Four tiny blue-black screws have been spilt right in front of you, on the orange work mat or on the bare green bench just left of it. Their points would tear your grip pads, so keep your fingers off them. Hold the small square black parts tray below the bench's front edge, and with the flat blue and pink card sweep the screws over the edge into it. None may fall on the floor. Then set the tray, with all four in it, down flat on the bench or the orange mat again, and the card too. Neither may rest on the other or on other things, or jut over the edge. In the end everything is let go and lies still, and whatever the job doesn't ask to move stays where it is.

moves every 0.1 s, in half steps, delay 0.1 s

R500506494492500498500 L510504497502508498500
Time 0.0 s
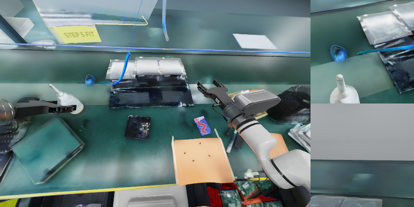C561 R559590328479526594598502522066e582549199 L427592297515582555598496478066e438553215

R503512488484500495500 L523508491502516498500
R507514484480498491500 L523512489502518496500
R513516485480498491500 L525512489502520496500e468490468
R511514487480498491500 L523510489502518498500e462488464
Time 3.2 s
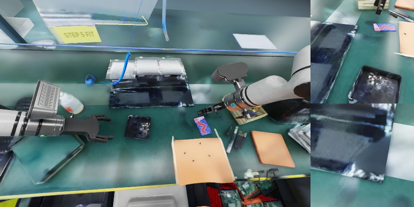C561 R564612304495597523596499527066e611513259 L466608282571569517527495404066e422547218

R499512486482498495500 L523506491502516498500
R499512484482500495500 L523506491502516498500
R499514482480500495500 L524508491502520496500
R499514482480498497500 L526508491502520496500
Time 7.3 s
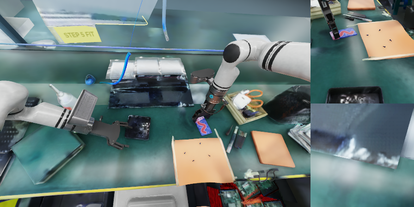C561 R564628302505598482596500529066e577521275 L481617277576564494492499400066e426545234

hold
R500504500
R500508502
R500510500
R496508500
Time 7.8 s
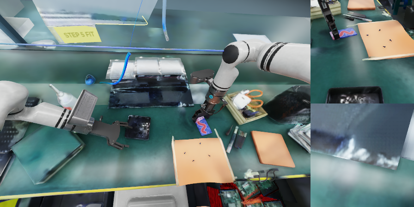C561 R564629302506598482596500529066e576522275 L481617277576564494492499400066e426545234

R498508500
R498508500
R498508500
R498506500
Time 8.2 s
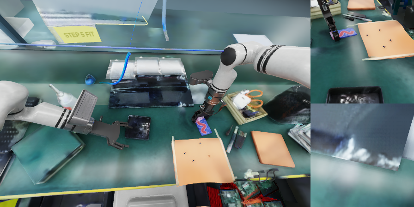C561 R564631302506598482596500529066e575522274 L481617277576564494492499400066e426545234

R500500500
hold
hold
hold
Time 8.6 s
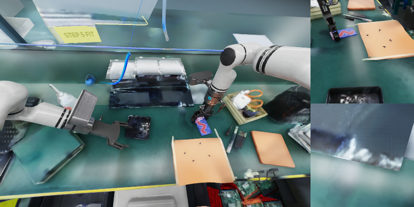C561 R563631302505598482596500530066e574523274 L481617277576564494492499400066e426545234

R502500500500500500460
R502500500500500500460
R504502500500500498460
R504502500500500498460
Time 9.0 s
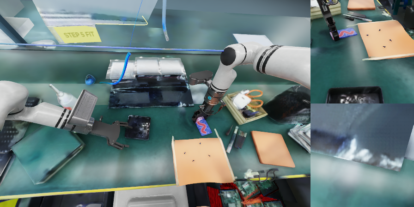C561 R563631302505598482596501529053e574522274 L481617277576564494492499400066e426545234

R504502500500500498460
R504502500500500500460
R504490500
R504478500
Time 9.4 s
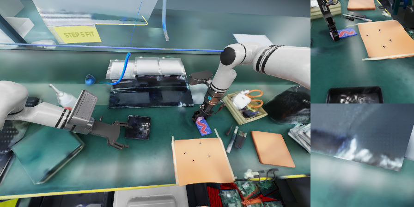C561 R563631302505598482596501529053e575522274 L481617277576564494492499400066e426545234

R504454500
R506436500
R510458503
R508486502
